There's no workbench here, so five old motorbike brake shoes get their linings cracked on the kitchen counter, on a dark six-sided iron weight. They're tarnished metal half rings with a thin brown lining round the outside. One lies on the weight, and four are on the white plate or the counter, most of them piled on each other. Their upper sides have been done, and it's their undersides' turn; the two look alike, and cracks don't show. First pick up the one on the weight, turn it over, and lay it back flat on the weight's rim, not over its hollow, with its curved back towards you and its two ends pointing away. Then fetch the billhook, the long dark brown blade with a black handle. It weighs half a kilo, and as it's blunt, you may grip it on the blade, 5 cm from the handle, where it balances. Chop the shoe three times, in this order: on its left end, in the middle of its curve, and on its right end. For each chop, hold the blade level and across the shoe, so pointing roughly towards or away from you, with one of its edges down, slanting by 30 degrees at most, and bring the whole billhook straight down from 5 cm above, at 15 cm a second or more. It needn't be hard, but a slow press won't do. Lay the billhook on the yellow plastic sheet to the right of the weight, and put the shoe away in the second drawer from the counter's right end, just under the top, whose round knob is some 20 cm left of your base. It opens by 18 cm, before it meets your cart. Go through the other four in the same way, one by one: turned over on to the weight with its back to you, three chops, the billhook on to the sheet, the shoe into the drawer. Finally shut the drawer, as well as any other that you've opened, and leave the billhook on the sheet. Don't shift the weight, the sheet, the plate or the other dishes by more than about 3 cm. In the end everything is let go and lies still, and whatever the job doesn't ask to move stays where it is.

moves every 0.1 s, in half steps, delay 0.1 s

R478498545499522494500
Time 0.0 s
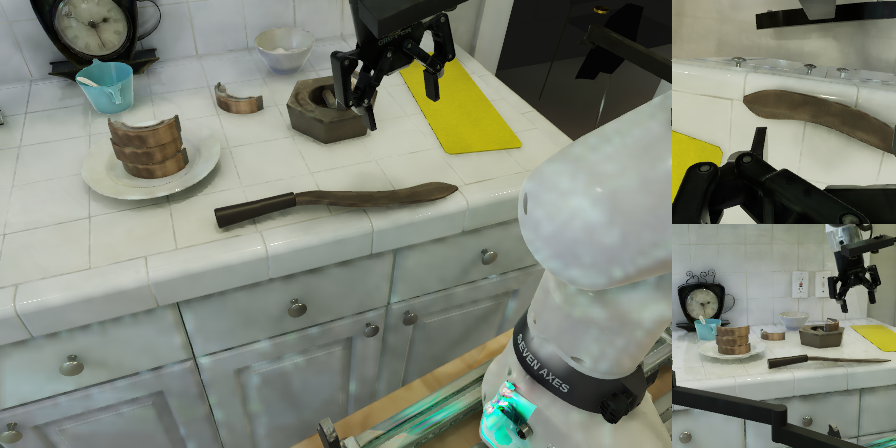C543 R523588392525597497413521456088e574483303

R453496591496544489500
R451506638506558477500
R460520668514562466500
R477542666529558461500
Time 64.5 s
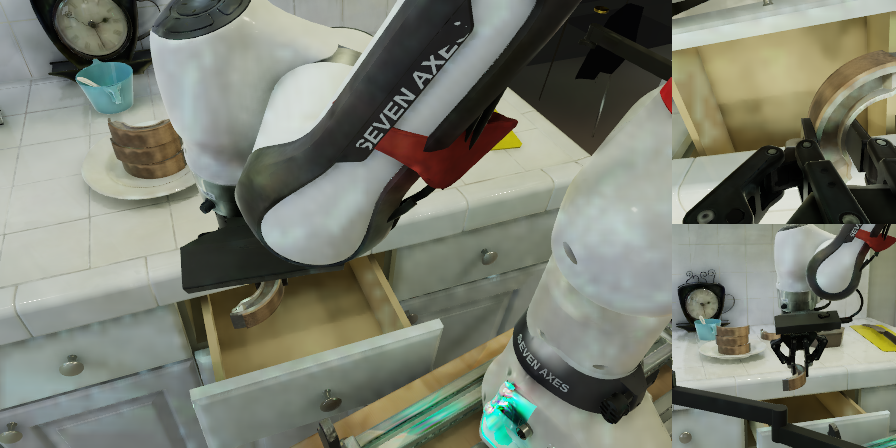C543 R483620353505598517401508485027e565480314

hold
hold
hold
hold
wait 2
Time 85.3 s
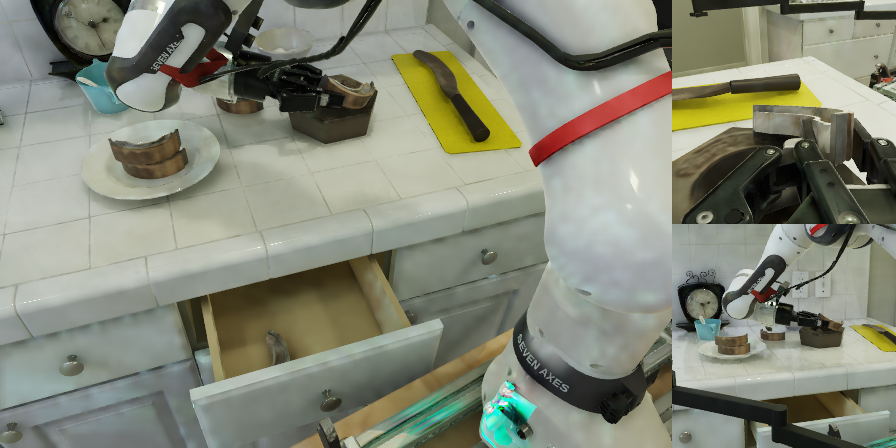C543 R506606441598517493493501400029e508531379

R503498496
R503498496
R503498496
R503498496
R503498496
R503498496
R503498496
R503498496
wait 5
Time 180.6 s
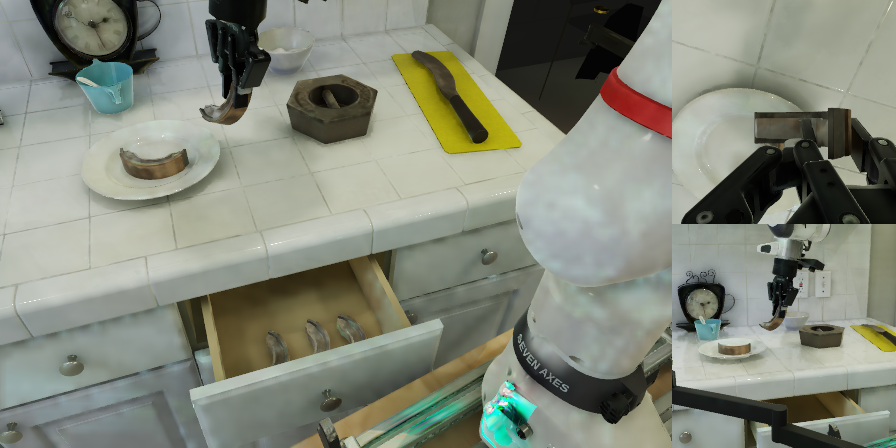C543 R467596419490600501558507419029e550481342

R614478532545534429490
R609480536539538428490
R600480542535540427490
R588480552531542426490
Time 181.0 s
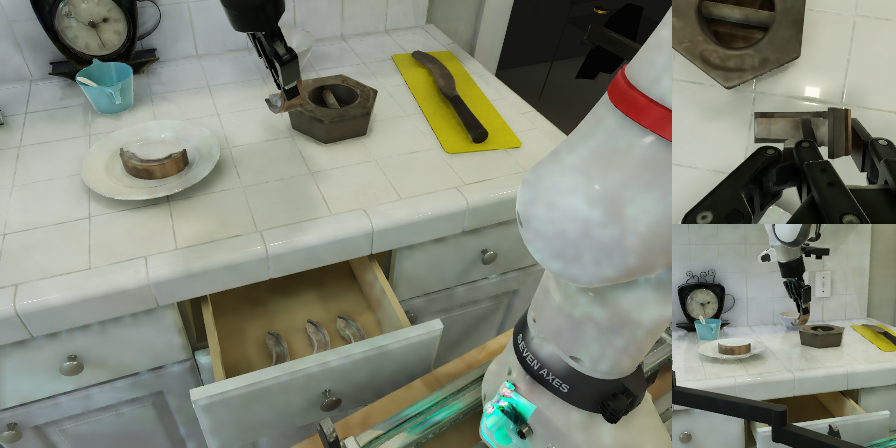C543 R487593422530593523546507411029e551481339

R567490559526542423490
R550502564520544422490
R529516568512544421490
R516528572508546420490
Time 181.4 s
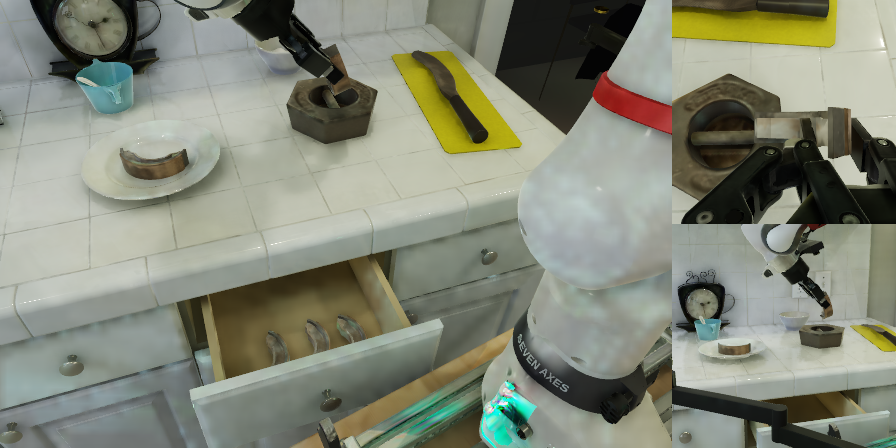C543 R503589427568569525529506404029e543485349

R505540574502548421490
R499548573500550421490
R493558564498546429490e352714626
R488564555499540439490e371716597
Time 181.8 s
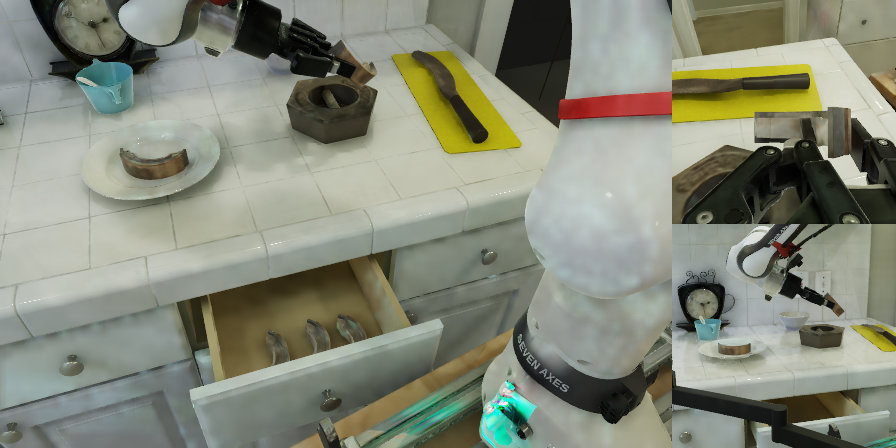C543 R508591435593537509509501400029e526502370

R483564540499528457490
R481560527501518472490
R481554517499512484490
R486548512500508490490
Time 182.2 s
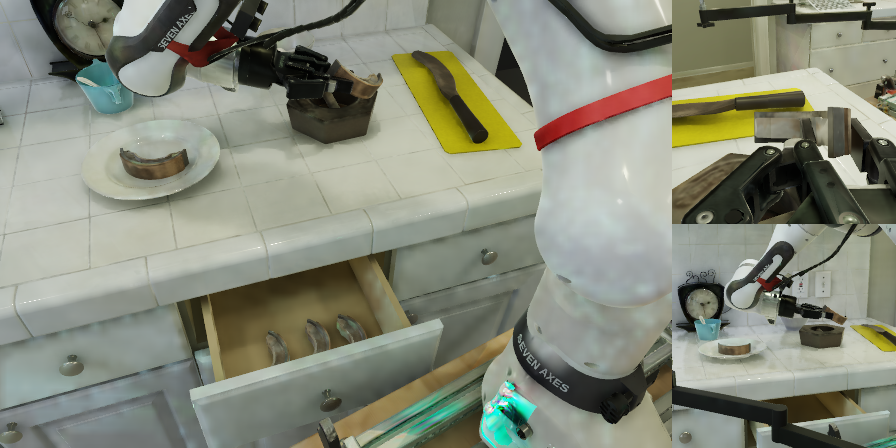C543 R509600439598517496496500400029e513523380

R488534508501506494490
R493522507501504494490
R495512505501504494490
R497508504499504494490
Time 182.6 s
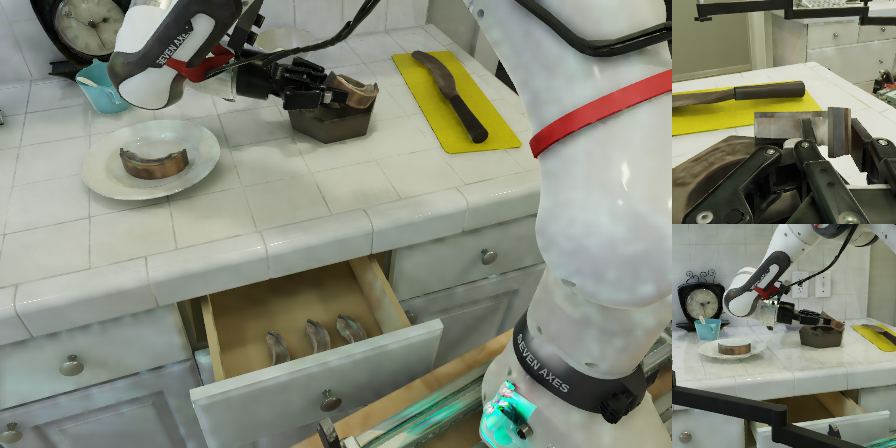C543 R507604440599516495495500400029e511529381

R497508504499504494490
R500508502499504494490
R500510502
R499508504
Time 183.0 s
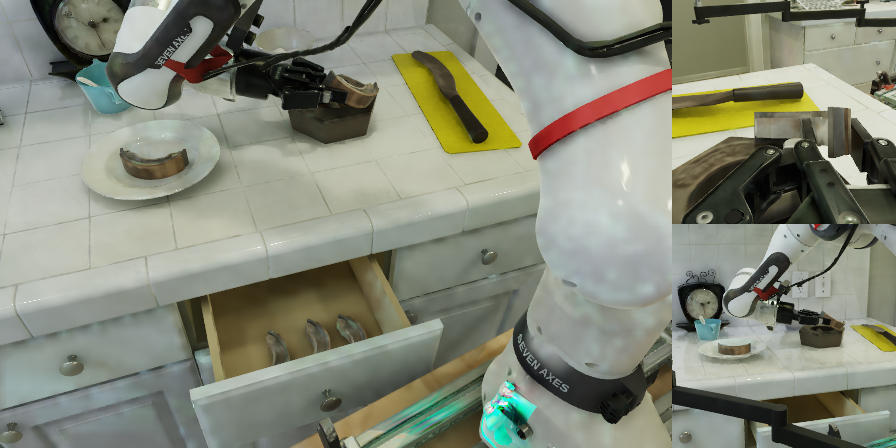C543 R507604440599515494494500400029e510530381

R499504504
R497504504
R499502504
hold
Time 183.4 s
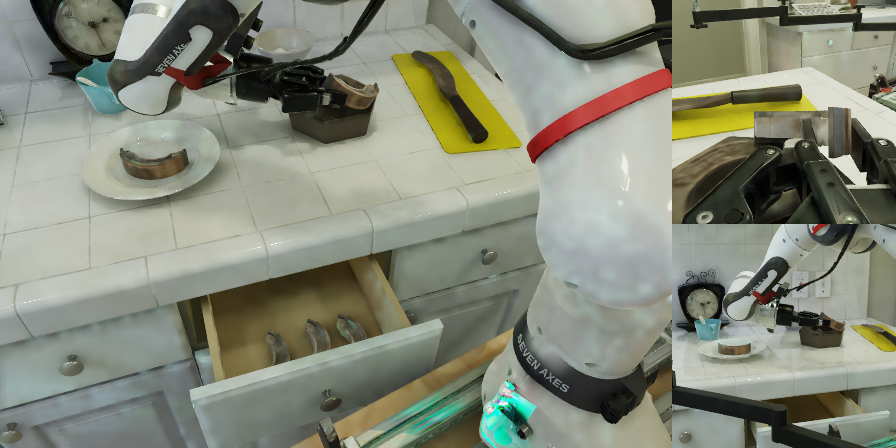C543 R507605440599512493493501400029e510533382

hold
hold
hold
R500502502500498502514
R500504502500498502508
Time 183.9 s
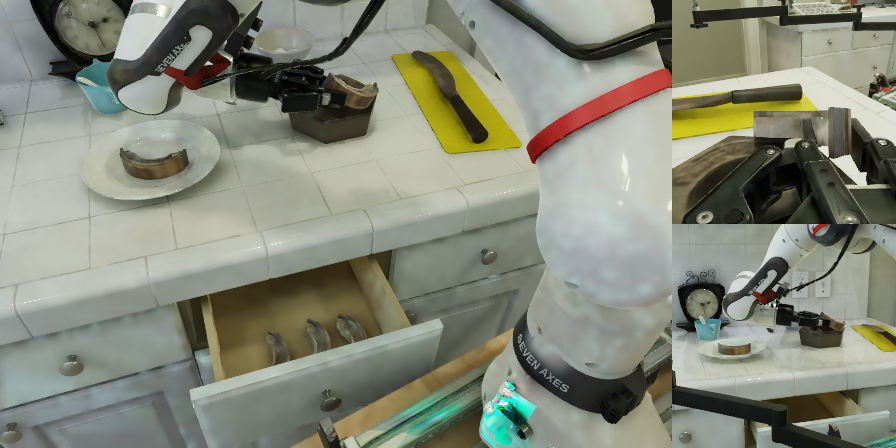C543 R507605440599512493492501400029e510533382

R500504502500498502508
R502504500
R502500498500500500510
R503498496500500500510
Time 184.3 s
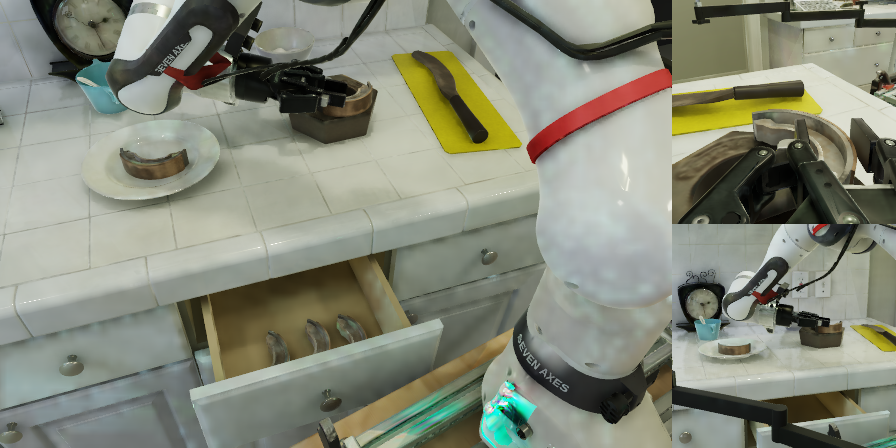C543 R507606441599514493493501400037e510533382

R488470498500500500506
R474442499
R522428514513520504540
R576424528525542508540
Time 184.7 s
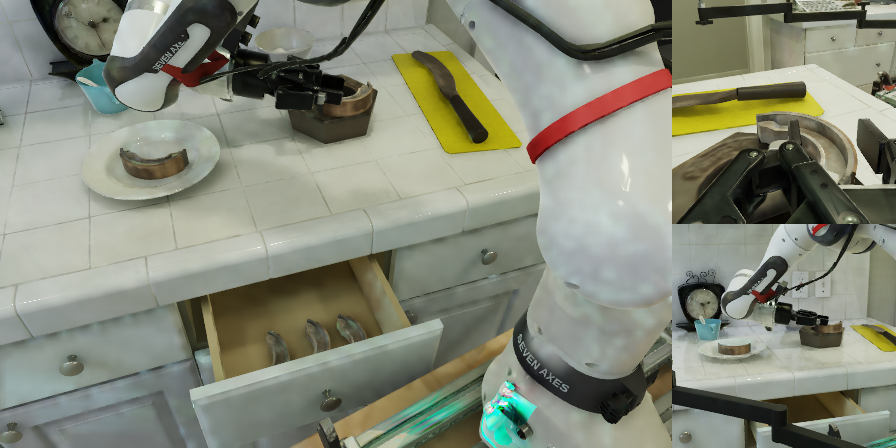C543 R505603442599514494494501400047e510532382

R630438543536562514539
R662458549543576520530
R665490554550578525521
R653518555554576530511
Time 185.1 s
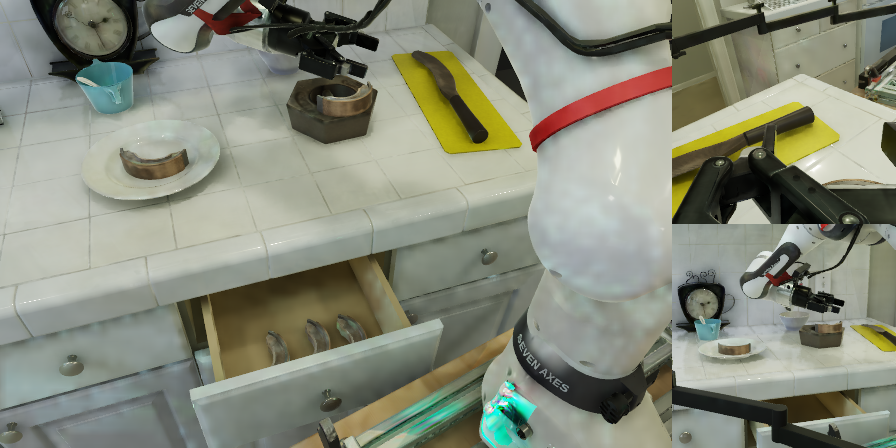C543 R523594450593522472468516407081e519528387

R627540551559570533500
R607550549561568533500
R584554543563564533500
R569554537563560533500
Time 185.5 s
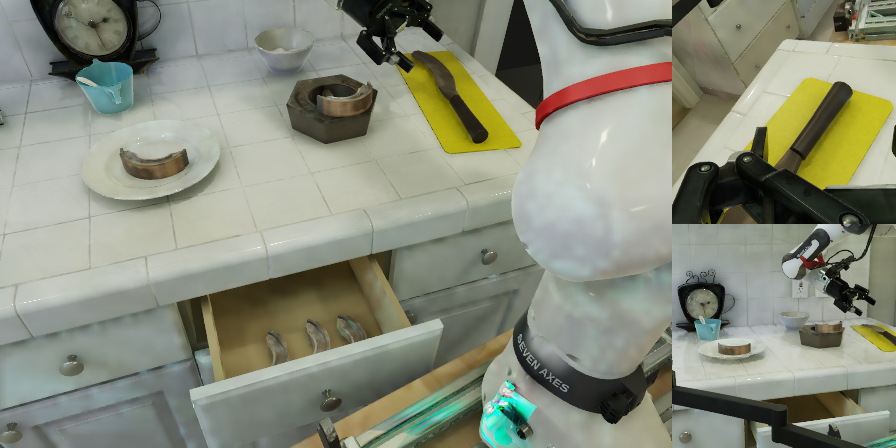C543 R546600463574548453435531430088e535523395

R552548527565558536500
R541542519565556536500
R527528511567554536500
R516518503567552536500
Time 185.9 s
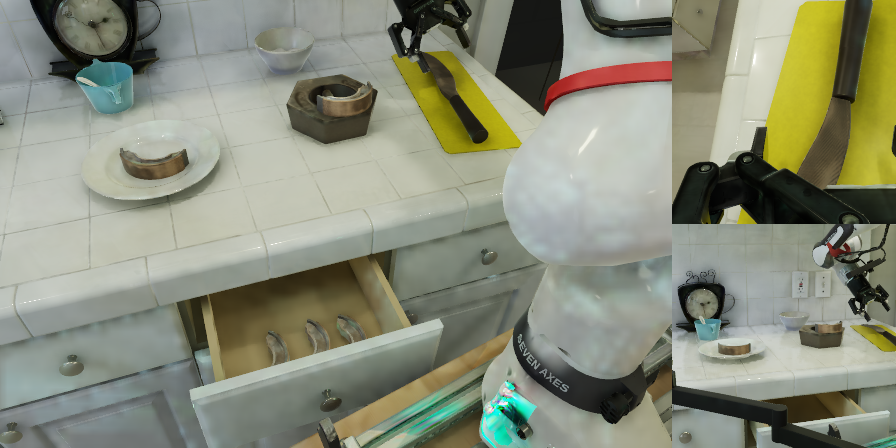C543 R556609474550576458415535461088e548515394

R503512494569550537500
R496510487568550538500
R492536474553542532500
R492564462539534523500
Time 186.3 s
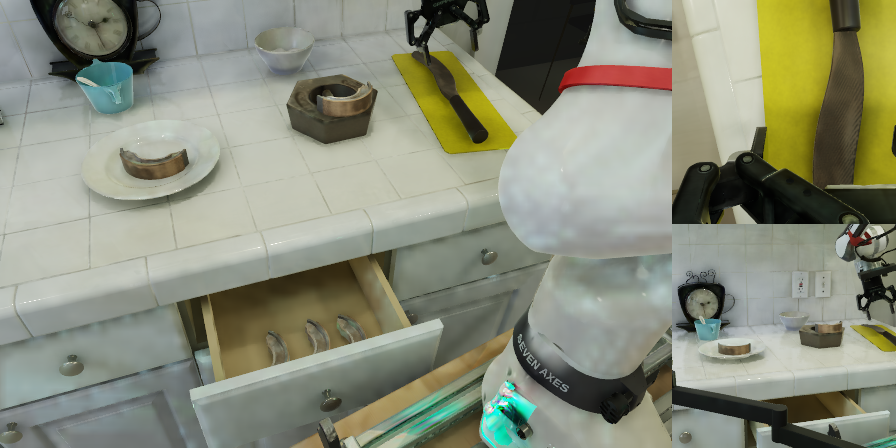C543 R558612482529593479404527488088e557503386

R492572456522524514500
R489570457508518510500
R488548463503514507500
R490532474501512506500
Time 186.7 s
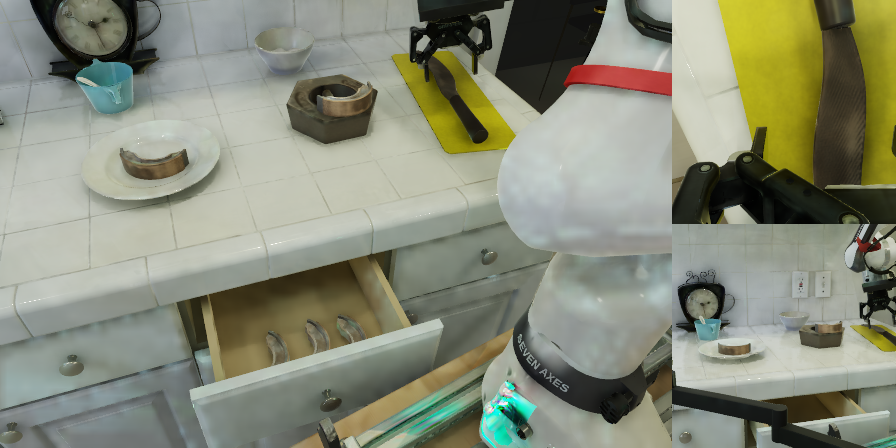C543 R559621480519598492402520501088e559498381

R491518482501510504500
R493512484499510504500
R495510485499510504500
R495508485499510504500
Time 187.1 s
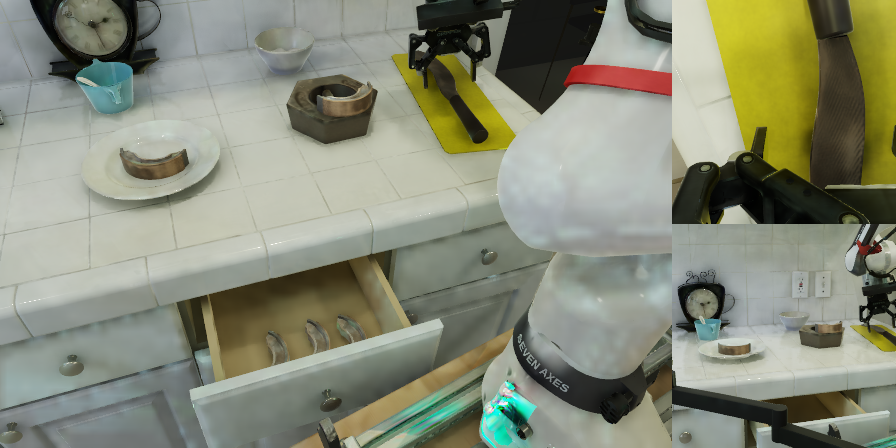C543 R558623480519598493402519502088e559498381

R495508485499510504500
R495508485499510504500
R494508487499508504500
R496504489500506502500
R497500493
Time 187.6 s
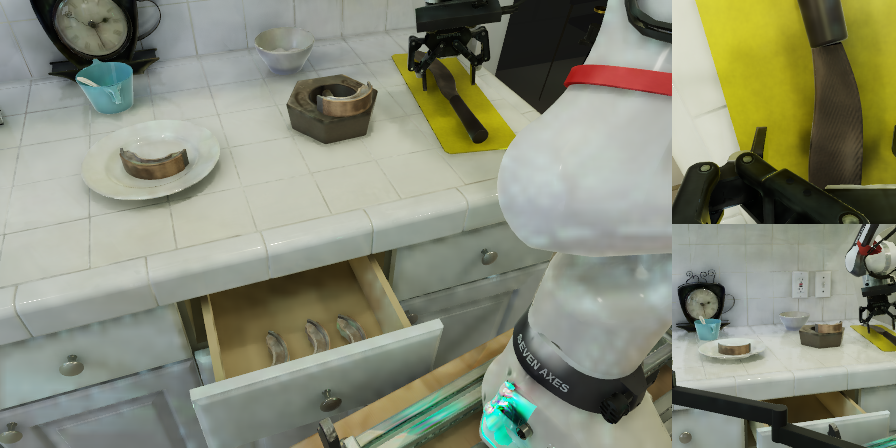C543 R558625478517598492402518505088e559498381

R499496496
R498496498
R498494498
R498494498
R498496498
R498496498
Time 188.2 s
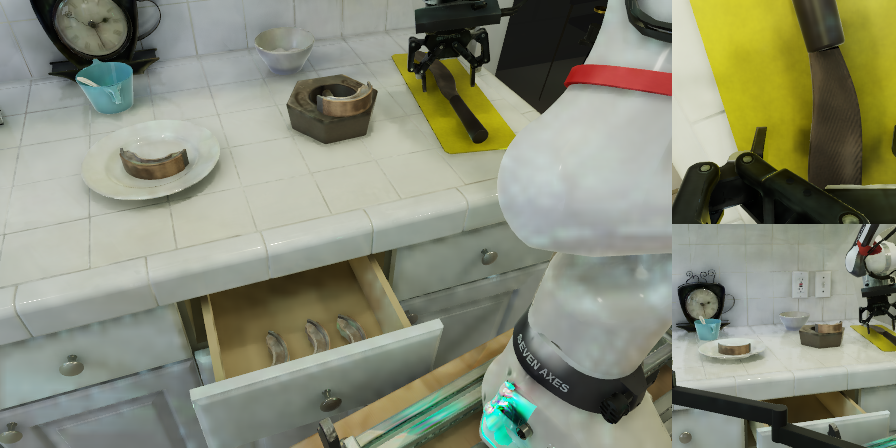C543 R557625478517598492402518506088e559498381

hold
hold
hold
hold
R502500500500500500460
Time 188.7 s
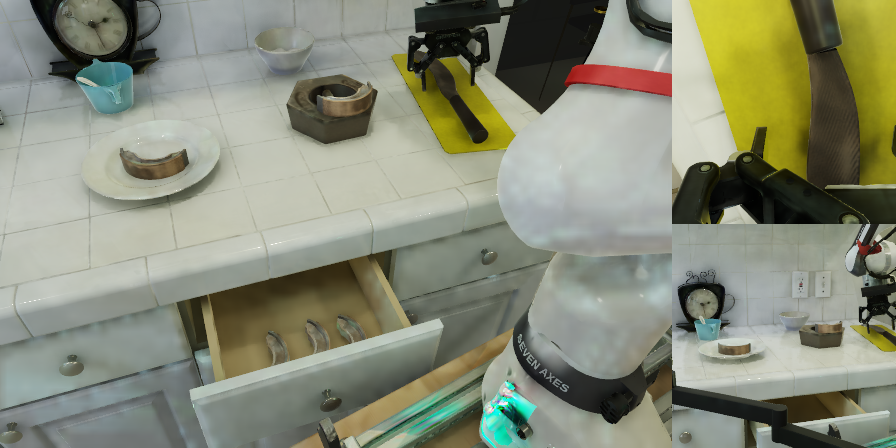C543 R557624478517598492402517506088e559498381

R502500500500500500460
R500500500500500500460
R500500500500500500460
R500500500500500500460
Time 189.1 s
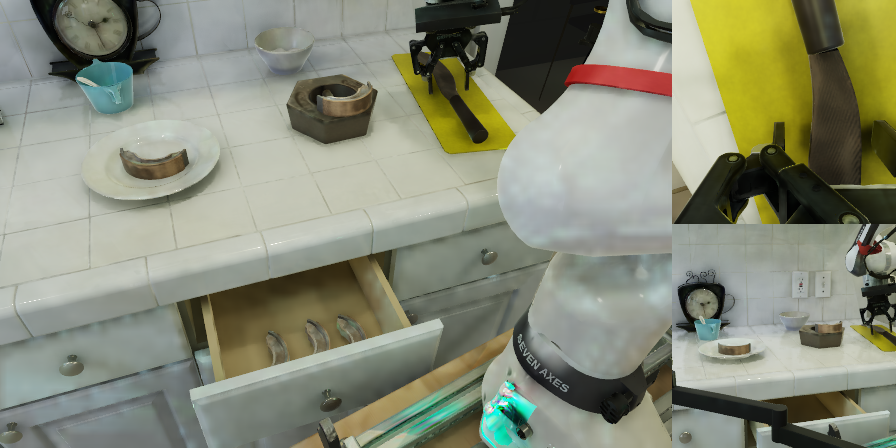C543 R557624478517598492402517506060e560498381

R500500500500500500460
R500500500500500500460
R502500500500500500464
R502500500500500500464
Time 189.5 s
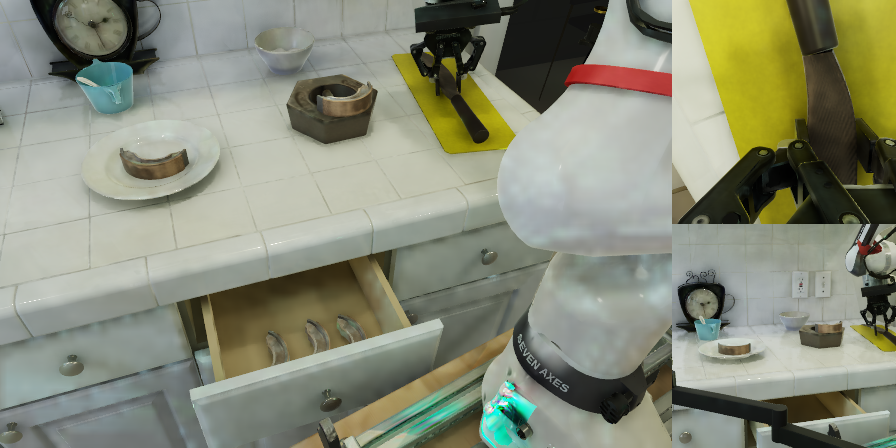C543 R557624478517598492402517506036e560498381

R502500500500500500464
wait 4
R500466498
R501432496
R500416451506514513490
R500404409510526524490
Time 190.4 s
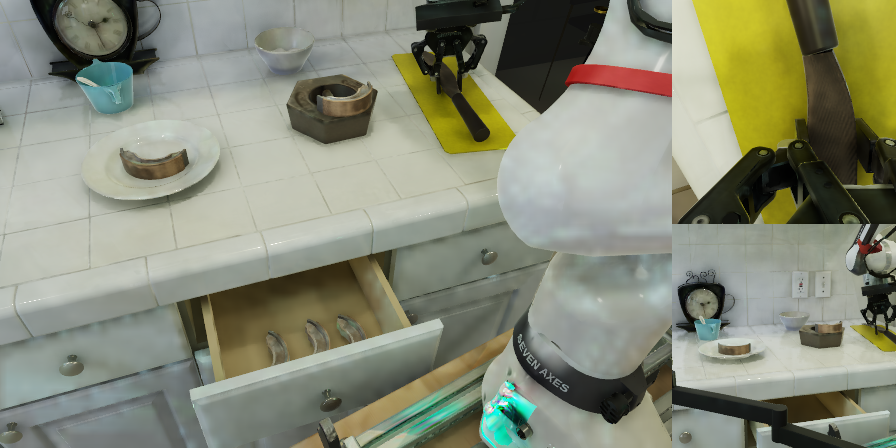C543 R557623477516598492402517508036e560496378

R491408364510528544490
R486414337510524561490
R474414337504512572490
R468412348499500577490
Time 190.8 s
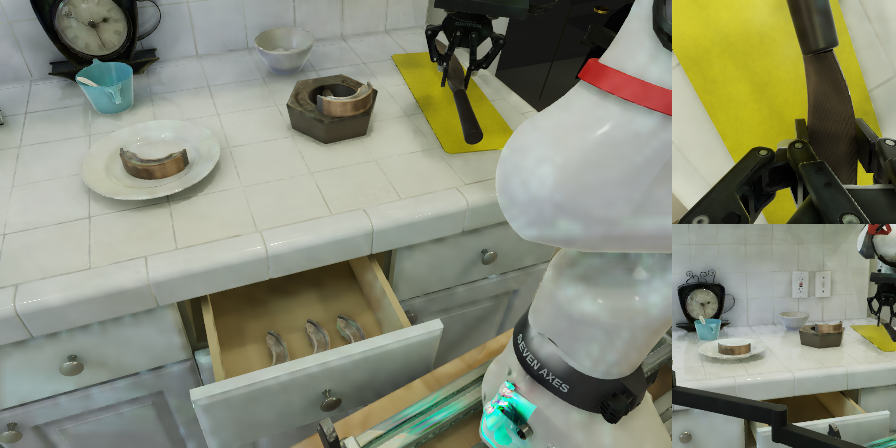C543 R556614464496600493402497522036e563488365

R452404370494490580490
R440398390489484583490
R427394410487482585490
R418392423487480585490
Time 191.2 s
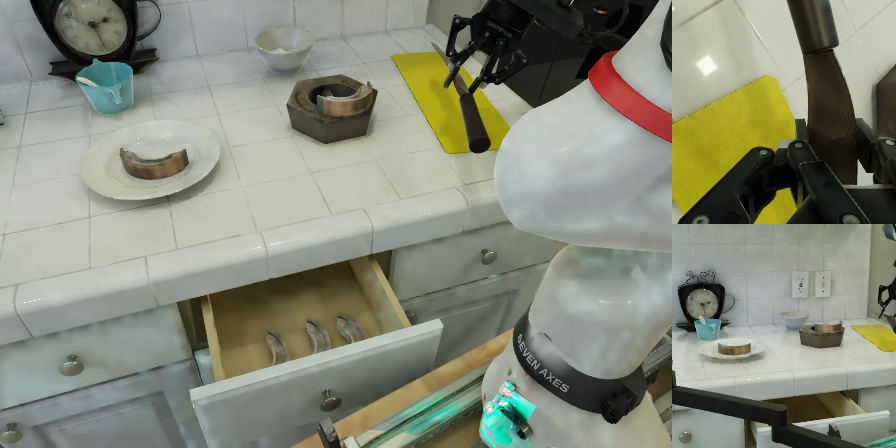C543 R549602438452586486414456525036e566481348

R403392426487482587490
R389392428485484587490
R374396429487488585490
R366402430487490583490
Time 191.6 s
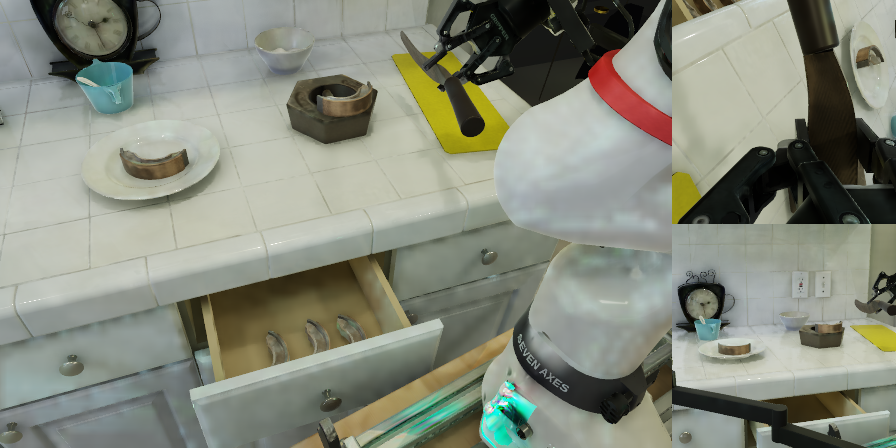C543 R537591426425561475434429525036e568481346

R360414433493496576490
R353422433496500570490
R374464445498502557490
R396500455500502545490
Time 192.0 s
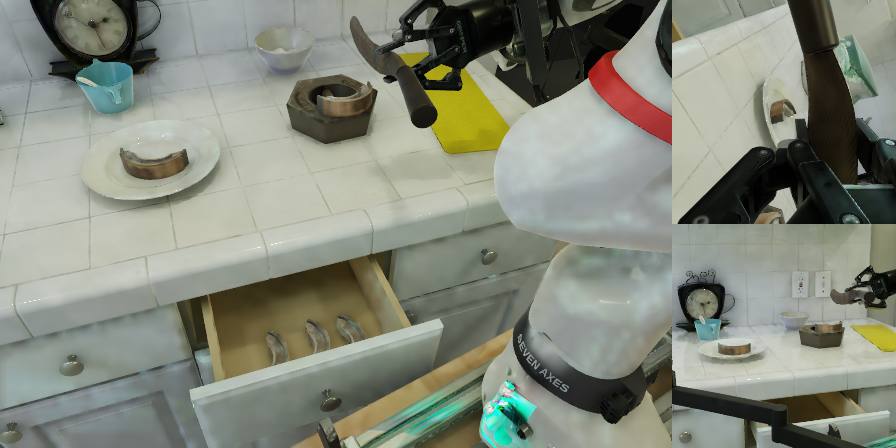C543 R514580413407523471468410529036e567481347

R437506479501500529490
R470498499500500520490
R489486516502502513490
R494476523502502511490
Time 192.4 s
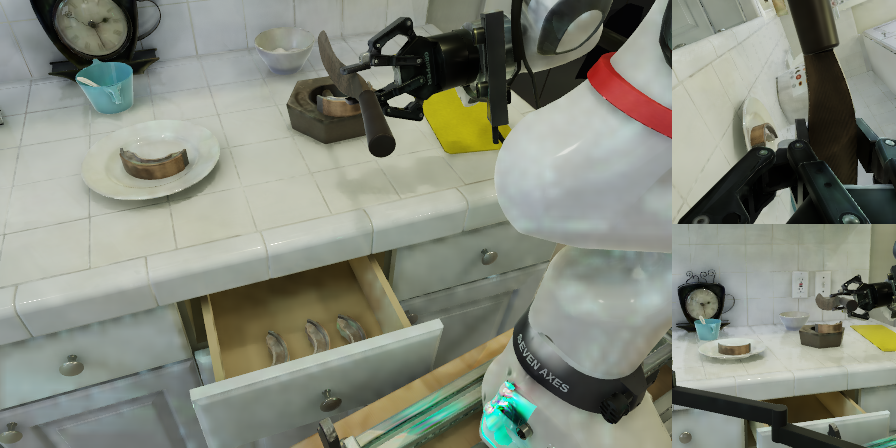C543 R504584406405512471479407531036e566482351

R496470524503500509490
R496470522503500509490
R497472518503498509490
R498480514501498506490
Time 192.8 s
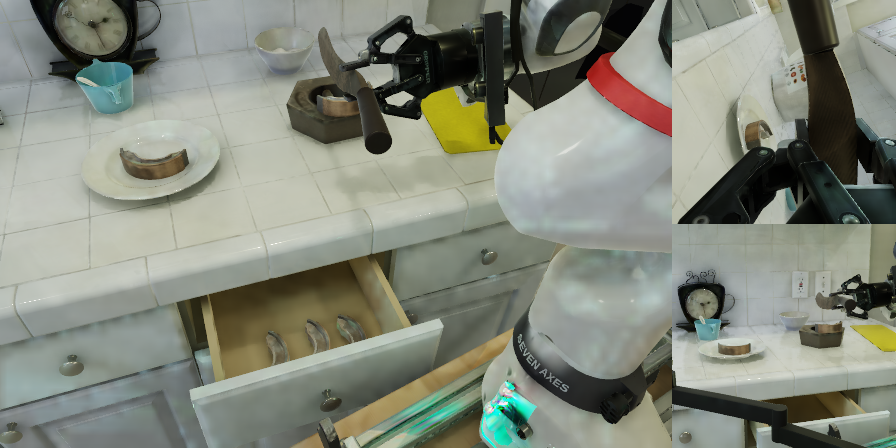C543 R504583407405511472481407530036e566482351

R499490508
R499498504
hold
R498504500
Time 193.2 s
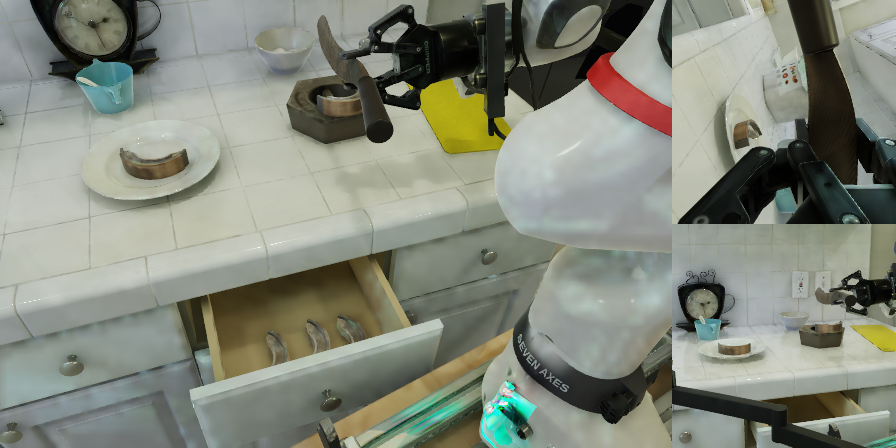C543 R504580409404508472483406529036e566482352

R498504498
hold
hold
hold
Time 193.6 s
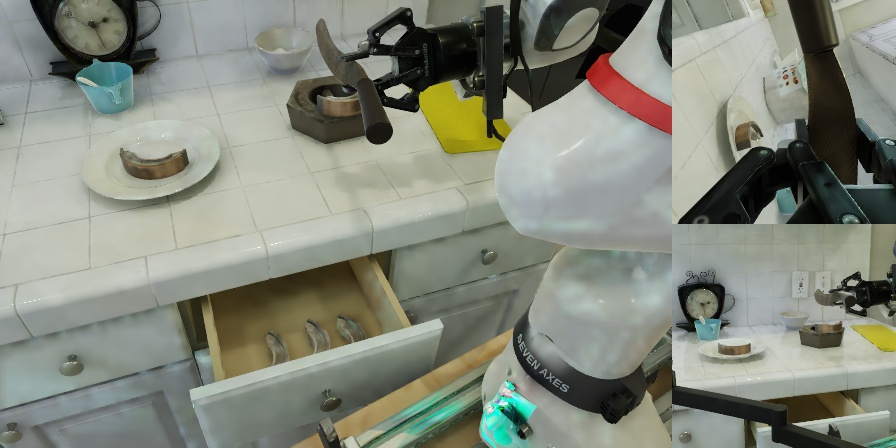C543 R503581409405508471483406530036e566483354

hold
R500554500
R500610500
R500658500
R500690502
R497580504
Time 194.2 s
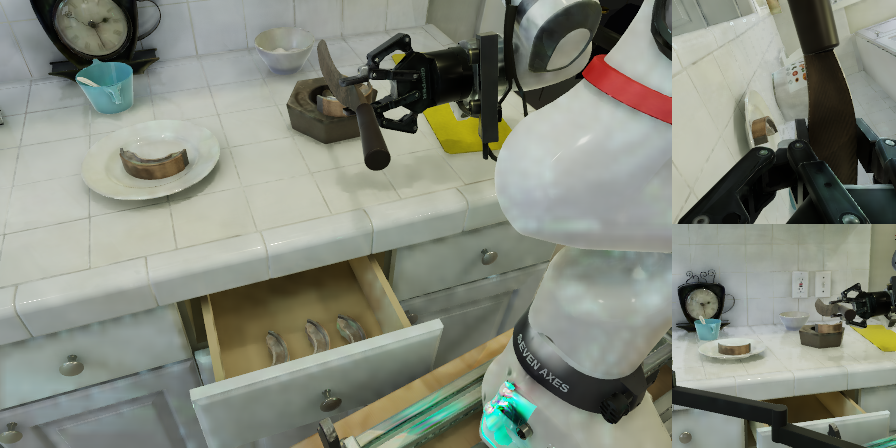C543 R504592408404508472483406530036e566485360

R497462506
R527384517499496492463
R555336520500492490463
R571372511502490490463
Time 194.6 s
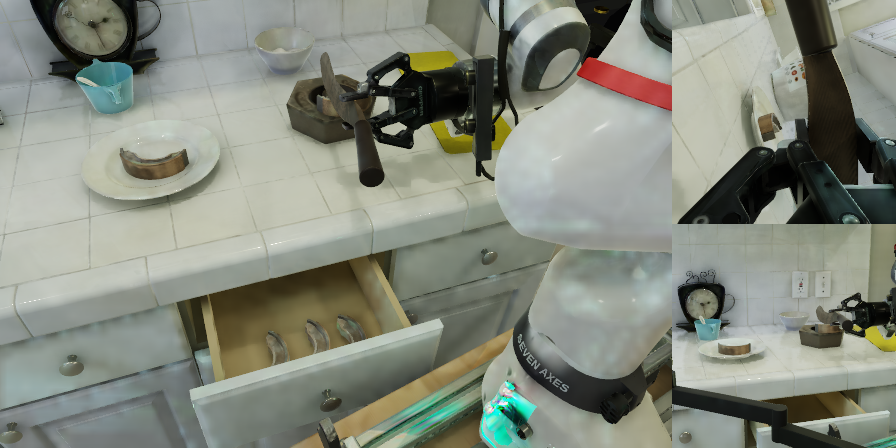C543 R505592410404504471487406530036e567489367

R577432501502488490490
R554546491499492492490
R531636487497494495490
R512686488496496497490
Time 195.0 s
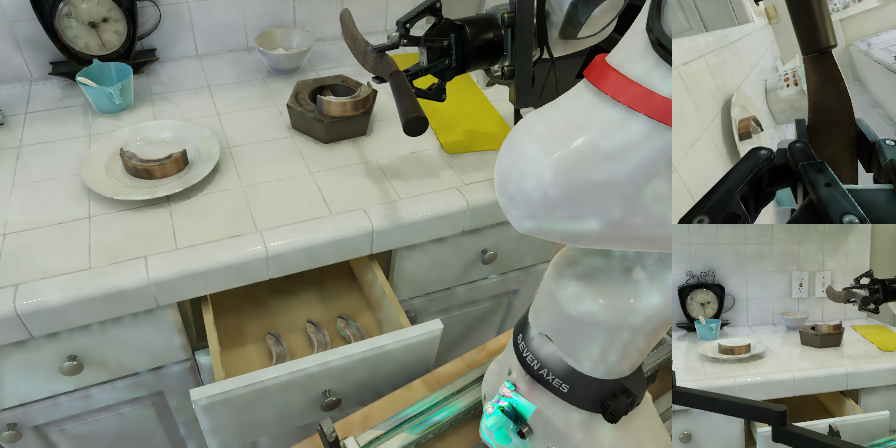C543 R514580413406508468483405527036e568484357

R504708491
R501582492498494500490
R498446498500494500490
R519376522498492489462
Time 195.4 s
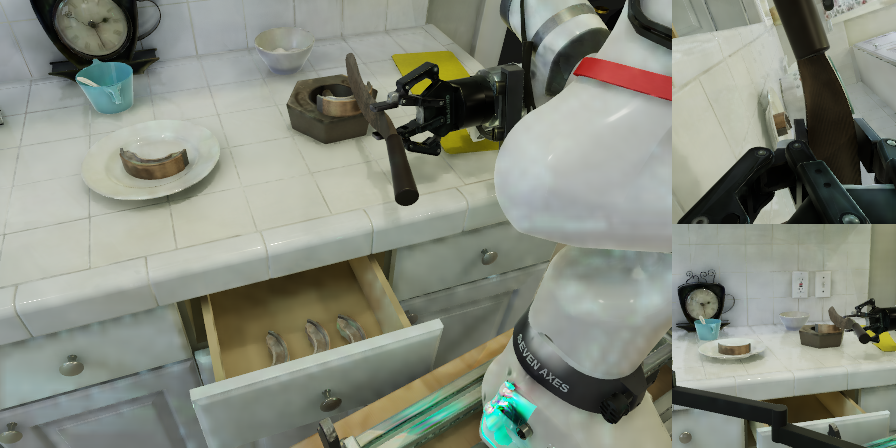C543 R515600411406504467486405528038e570493374

R535330533500488490462
R547370531502486490464
R553432524500488490464
R539486509497492491464
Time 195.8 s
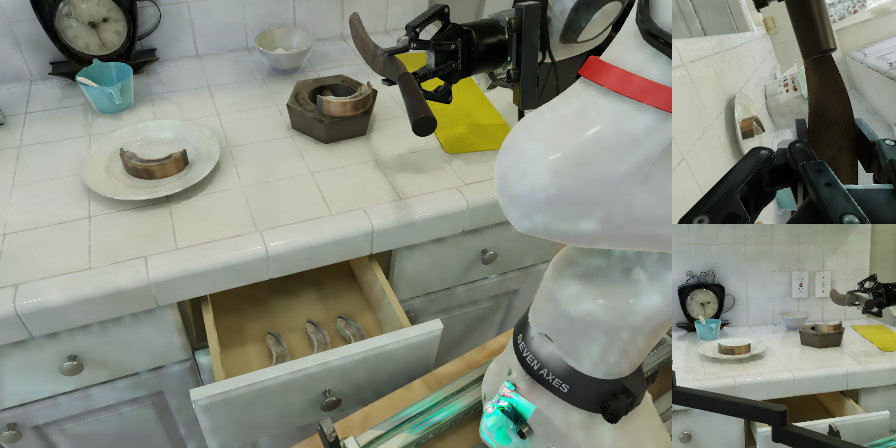C543 R518581418407506463483405527036e570488366

R523512498495494495490
R512516492494494497490
R508512491496496497490
R507508493
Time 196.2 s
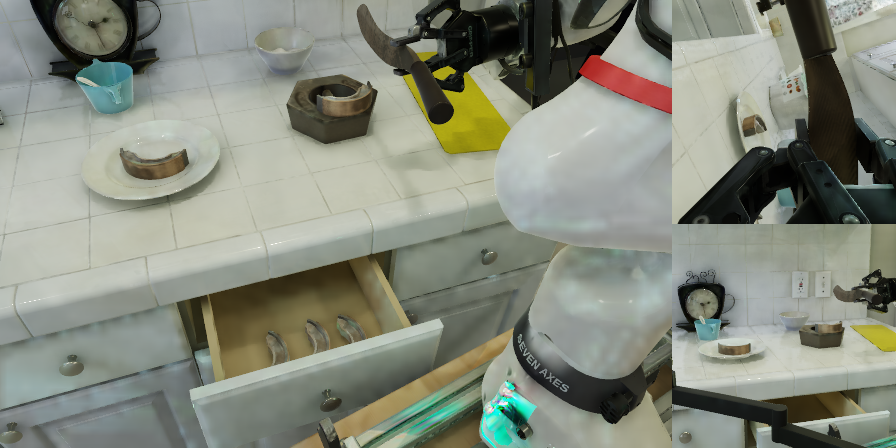C543 R521580419408508462481406527036e570488365

R507504493
R505502495
R505500497
hold
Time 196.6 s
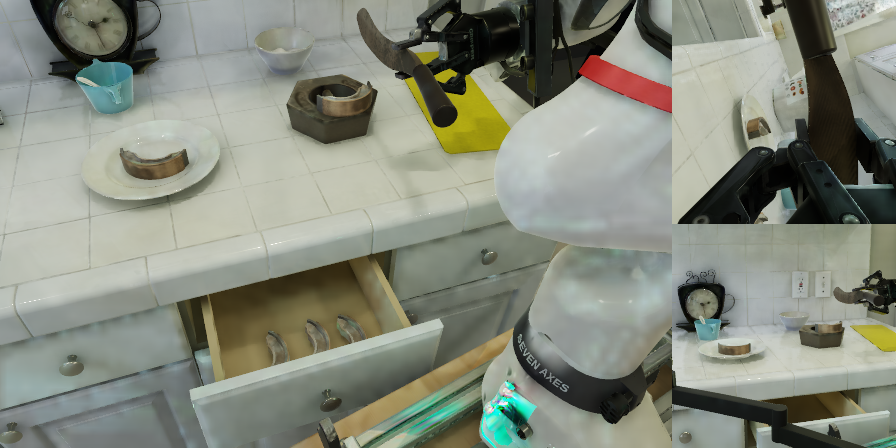C543 R522581418408509461480406527036e570488366

hold
hold
hold
hold
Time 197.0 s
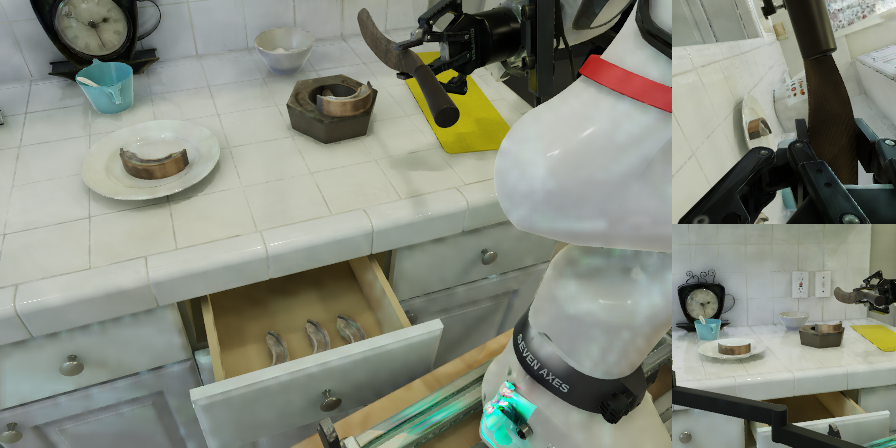C543 R523581418409509461480406527036e571488366

R498556498
R496612497
R496662499
R496694499
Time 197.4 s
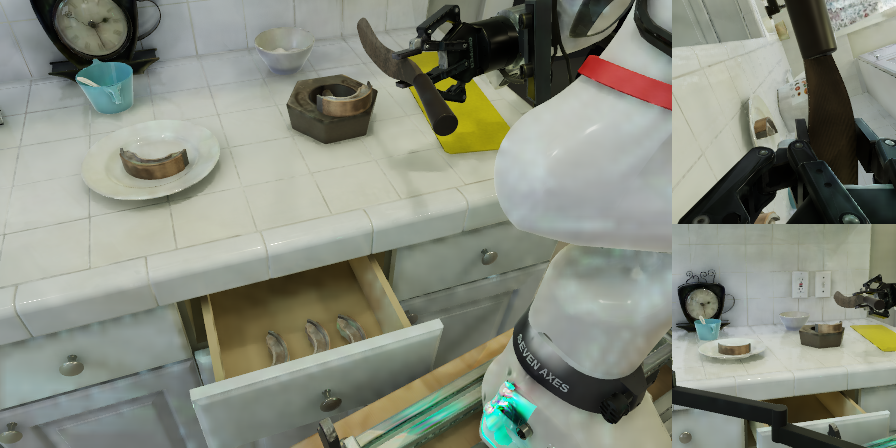C543 R522584418409509460479406528036e571489368

R498582502
R497460506
R498392510502504480463
R497354504504508466463
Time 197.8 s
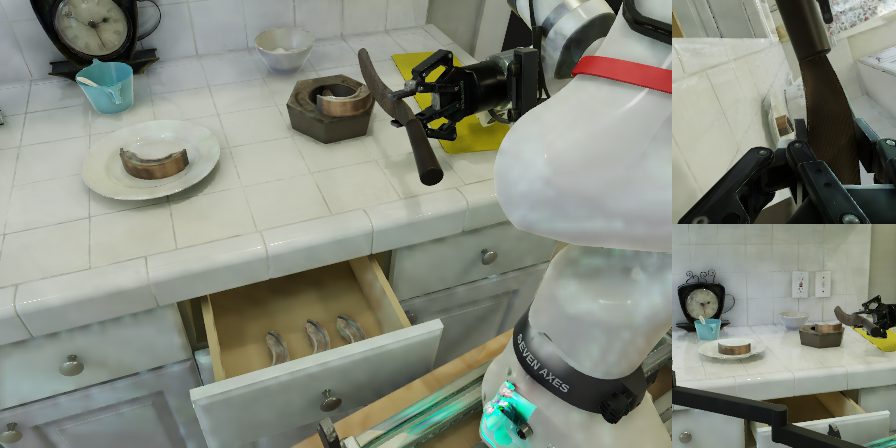C543 R522597417409506460482406529037e572496377

R501378494510516445463
R503422480513522425490
R523488486511530413490
R541530497510534410490
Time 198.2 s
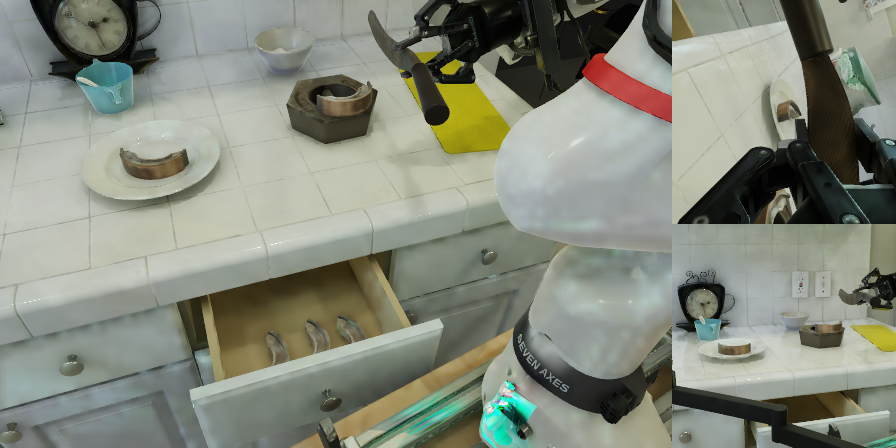C543 R524582421411525463463411528037e569485360

R567570524506534418490
R585596549503532423490
R594612576500524431490
R599618595497516435490
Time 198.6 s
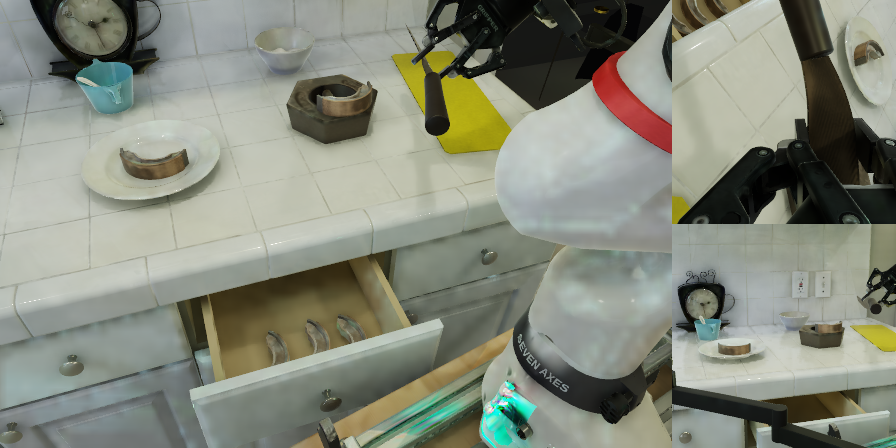C543 R532588424426563476433434534037e567480341

R593612618497504435490
R589606642498496433490
R572588665501482427490
R558576679503472423490
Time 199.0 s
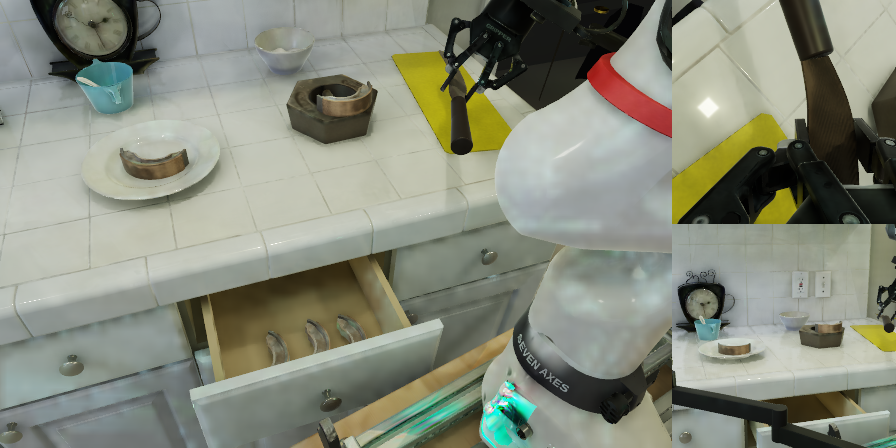C543 R550605438455586476414466539037e566483353

R534554689509462424490
R515536693513454425490
R500544675515456438490
R494556651513460448490
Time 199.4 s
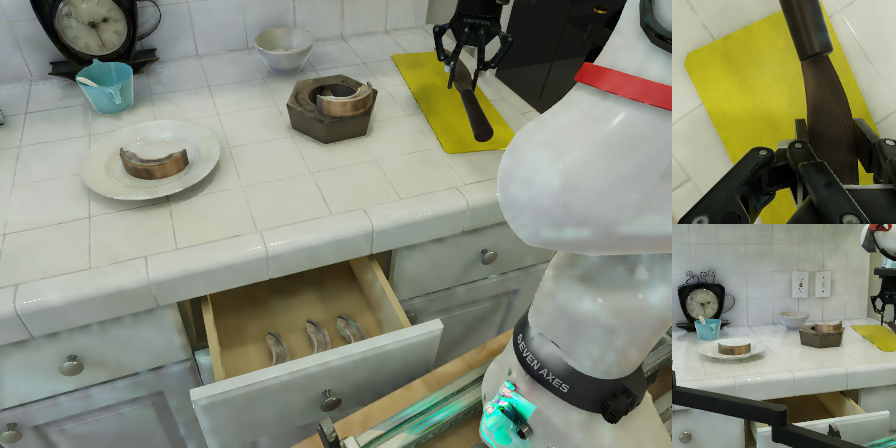C543 R557612460496596473402502522037e562491371

R494562603510472467490
R498560567505482483490
R503548543505488493490
R505532531507490495490
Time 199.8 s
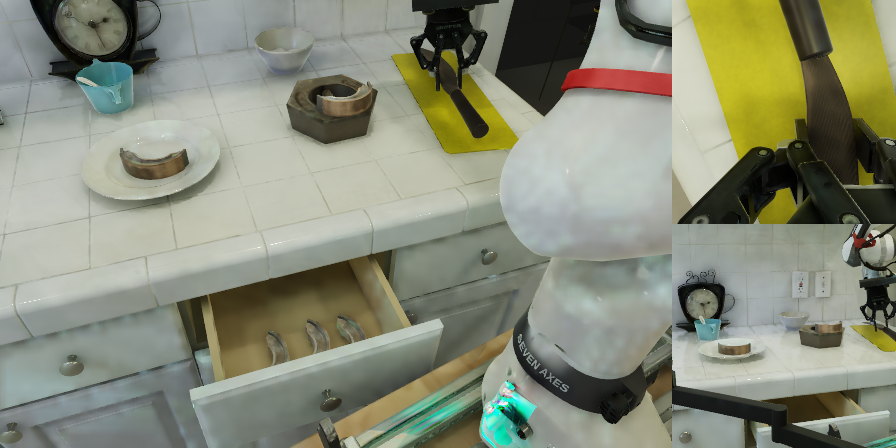C543 R556621473515596476402518511037e557500382

R501516527507490497490
R496506522507490497490
R494504521507492497490
R495504519507492497490
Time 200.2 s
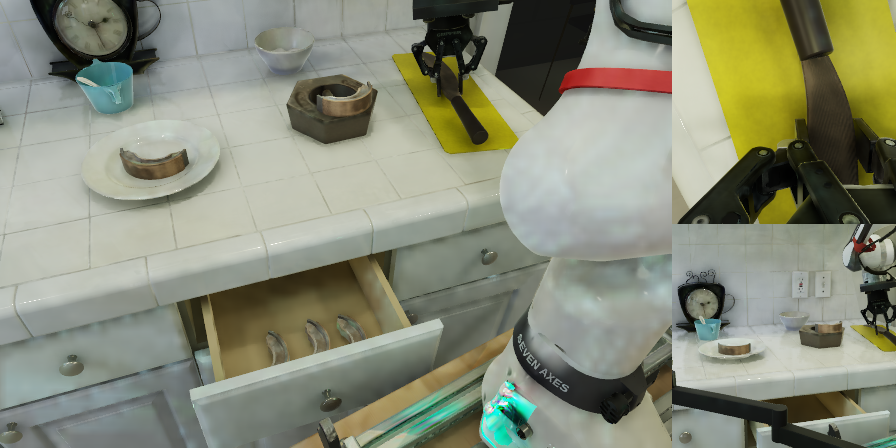C543 R557623474515596476402518511036e557502384

R495504519507492497490
R495504519506490499490
R493504517506492499490
R494502511504492499490
R497502506
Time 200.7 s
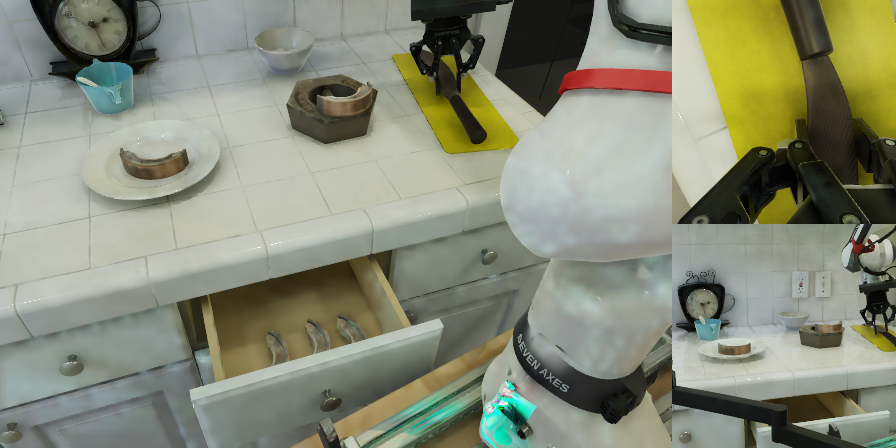C543 R557624476516596478402519510036e556502385

hold
hold
R504502501
hold
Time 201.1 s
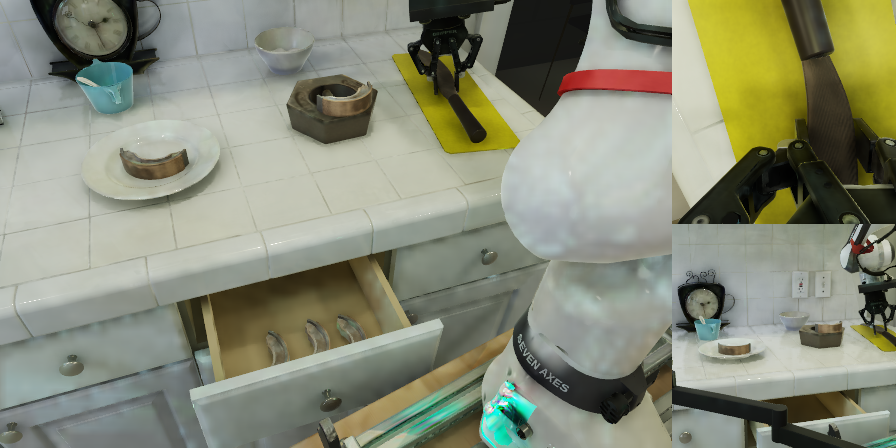C543 R556624477518596480402520508036e555502385

hold
hold
hold
R498502498500502502524
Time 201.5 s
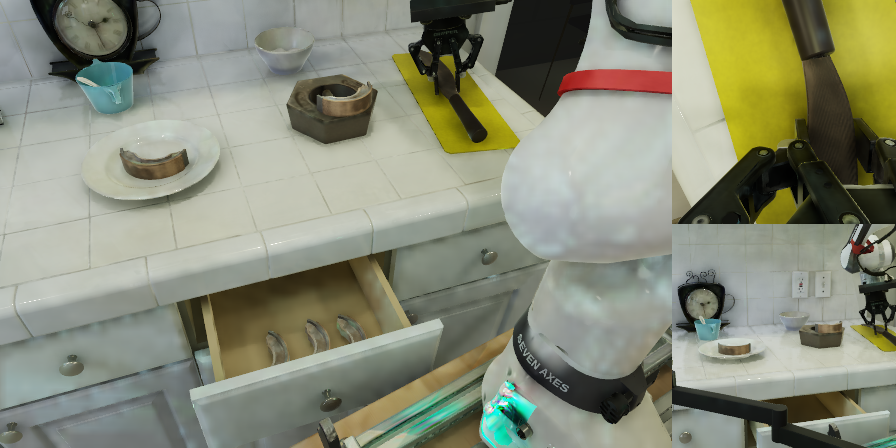C543 R557624477518596480402520507036e555502385

R498504498500502502524
R498502498500502502524
R499502496498502502517
R491470492504502503500
